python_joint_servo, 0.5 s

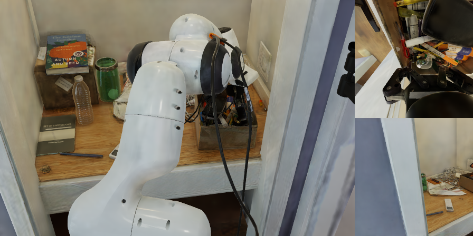R joints -15 45 -12 -86 -14 133 83, 648 -348 92, -5 -30 -95, 99 -10 -2, 71. Camera -445 -40 961, 78 -5 -62, -7 -100 0
arm.servo_j([-0.260, 0.788, -0.203, -1.499, -0.240, 2.328, 1.447])
arm.gripper.move(0.071)

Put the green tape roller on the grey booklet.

arm.servo_j([-0.271, 0.806, -0.198, -1.493, -0.239, 2.365, 1.433])
arm.gripper.move(0.072)
